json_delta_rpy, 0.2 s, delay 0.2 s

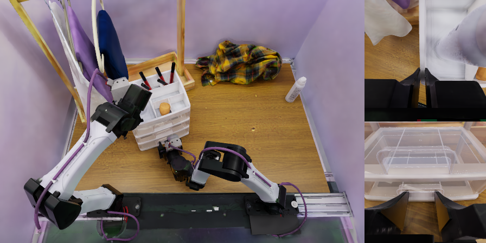R 275 110 27, 93 36 -4, 36 -93 0, 49. L 265 229 242, 66 26 -70, 36 -93 0, 8. Camera -160 45 958, 50 -1 -87, -1 -100 0

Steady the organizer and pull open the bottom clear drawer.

{"right": {"position": {"x": -13.5, "y": -7.9, "z": 1.0}, "rotation": {"roll": 0.7, "pitch": -0.3, "yaw": -1.3}, "grip": 0.89}, "left": {"position": {"x": 0.0, "y": 0.0, "z": -0.4}, "grip": 0.00}}
